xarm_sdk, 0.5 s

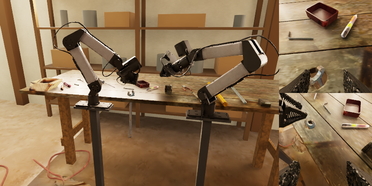R 157 -72 173, 49 69 -54, 82 -57 1, 59. L 205 130 103, 85 -6 -52, -10 -99 -6, 44. Camera -982 -178 435, 93 21 -32, 22 -98 0
right.set_servo_cartesian([157.0, -72.3, 173.2, 178.9, -57.5, 56.1])
right.set_gripper_position(531)
left.set_servo_cartesian([205.2, 129.8, 103.3, -173.6, -58.2, -11.3])
left.set_gripper_position(402)

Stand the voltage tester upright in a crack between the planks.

right.set_servo_cartesian([161.9, -76.6, 179.5, 180.1, -59.5, 51.7])
right.set_gripper_position(533)
left.set_servo_cartesian([329.0, 68.6, 85.1, -177.1, -40.3, -32.5])
left.set_gripper_position(363)
